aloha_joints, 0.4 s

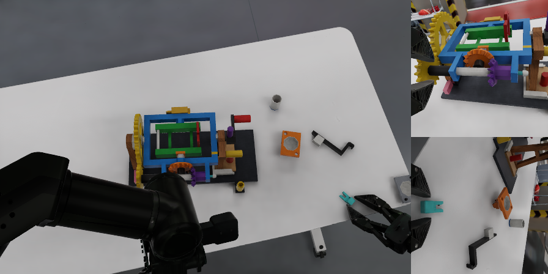R joints 37 -48 -11 -78 -36 -20 41, 317 -453 10, 73 46 -50, 54 -84 1, 30. L joints -110 6 -118 -117 132 63 78, 395 39 192, 68 12 -72, -73 9 -68, 27. Camera 149 -28 1099, 36 -7 -93, -18 -98 0
[-1.923, 0.111, -2.067, -2.047, 2.310, 1.095, 1.357, 0.28, 0.645, -0.837, -0.192, -1.369, -0.621, -0.346, 0.708, 0.31]

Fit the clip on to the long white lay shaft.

[-1.923, 0.111, -2.067, -2.048, 2.311, 1.095, 1.357, 0.30, 0.699, -0.855, -0.231, -1.427, -0.642, -0.322, 0.694, 0.05]
